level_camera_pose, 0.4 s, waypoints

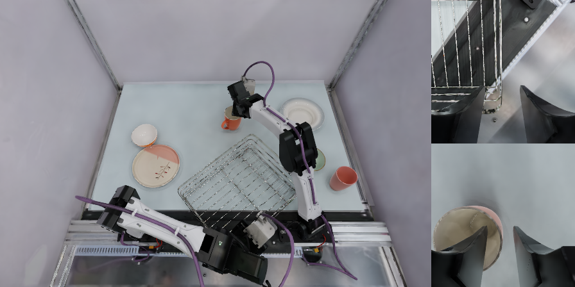R 101 853 681, 10 73 68, 98 3 -18, 34. L 71 787 109, 47 79 39, 64 1 -77, 46. Camera 955, -2 86 52, 100 2 0
R525713420510573568598503482034 L518697277547579539564501423046

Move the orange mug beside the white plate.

R525713420510573567598503482035 L518697278547579540564500423046
